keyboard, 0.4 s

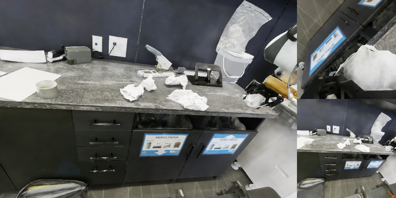R 566 300 580, -7 95 31, -80 -23 56, 68. Camera 432, 10 54 84, 98 -18 0

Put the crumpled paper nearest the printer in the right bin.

> d33 f39 s27 i7 q4 j3 x39
